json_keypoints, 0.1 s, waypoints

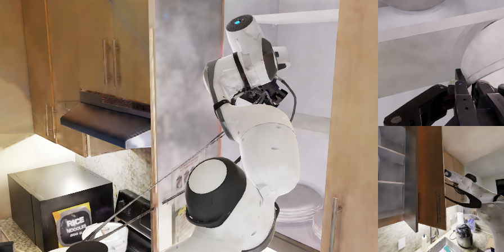R 723 164 368, 71 19 -68, -2 97 26, 9. Camera -229 -546 545, 63 75 -21, 76 -65 0
{"arm": {"points": [637.9, 140.6, 448.9, 723.4, 150.2, 364.1, 722.8, 177.7, 371.4]}}

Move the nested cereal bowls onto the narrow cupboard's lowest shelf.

{"arm": {"points": [636.5, 140.0, 446.8, 721.0, 154.6, 362.3, 720.5, 173.9, 367.5]}}
